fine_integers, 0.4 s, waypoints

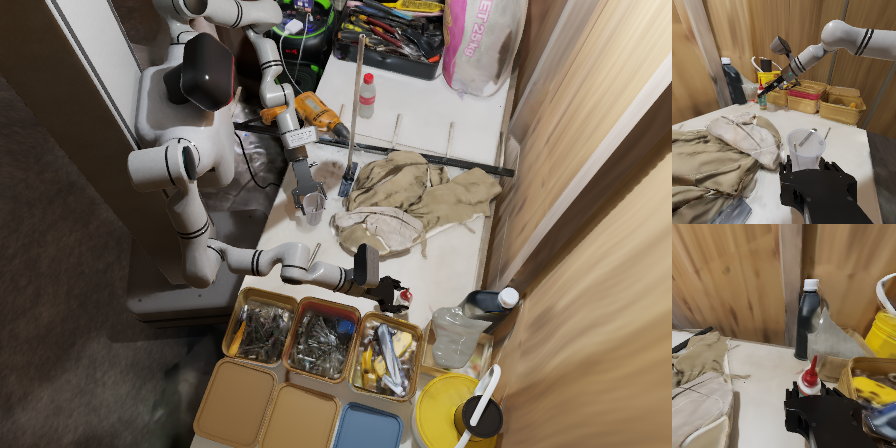R 479 -394 80, 79 -8 -61, -9 -100 1, 43. L 270 -106 56, 22 -85 -47, -97 -25 0, 52. Camera 286 -801 1327, 3 45 -89, 100 -7 0
47940,-39444,7955,27752,-1262,13634,4265,27009,-10612,5556,17912,-13799,10716,5155

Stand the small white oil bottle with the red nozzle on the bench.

47915,-39446,7935,27762,-1274,13640,2939,26991,-10617,5575,17910,-13803,10719,4588
